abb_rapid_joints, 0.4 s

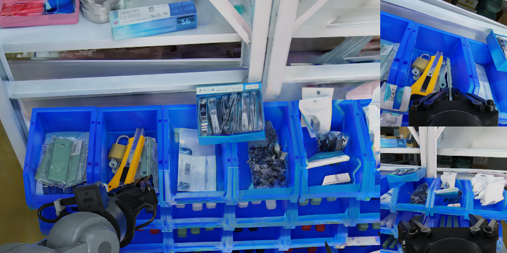R joints -81 64 25 119 23 -21 10, 531 -224 84, 95 12 -27, 13 -99 3, 89. L joints -21 -52 84 -83 -124 -6 -25, 690 108 34, 76 -27 -59, -5 -93 36, 7. Camera 138 56 968, 58 -2 -81, -4 -100 0
T_ROB_R: MoveAbsJ [-80.7,64.0,25.4,118.9,23.3,-20.8,10.2], vmax, fine, tool0;
T_ROB_R: g_MoveTo 89.4;
T_ROB_L: MoveAbsJ [-20.9,-52.2,84.1,-82.9,-124.5,-6.0,-24.9], vmax, fine, tool0;
T_ROB_L: g_MoveTo 6.5;

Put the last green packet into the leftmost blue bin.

T_ROB_L: MoveAbsJ [-23.7,-50.4,83.5,-85.8,-125.4,-3.7,-26.7], vmax, fine, tool0;
T_ROB_L: g_MoveTo 0.0;
